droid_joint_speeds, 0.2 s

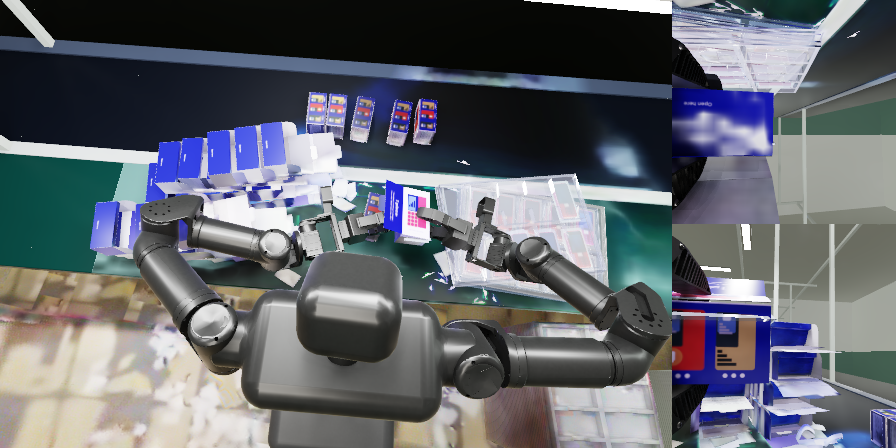R joints 53 -94 -22 -117 -141 33 46, 339 -159 197, 29 95 10, 1 10 -100, 66. L joints 107 132 73 -140 147 -26 -4, 330 -123 195, 34 -94 -8, 0 -8 100, 55. Camera -23 19 1122, 33 2 -94, 9 -100 1

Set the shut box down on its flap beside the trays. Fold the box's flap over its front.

[0.00, -0.02, 0.00, 0.00, 0.01, 0.01, 0.02, 0.37, 0.01, -0.01, -0.02, 0.00, -0.03, 0.00, -0.01, 0.27]
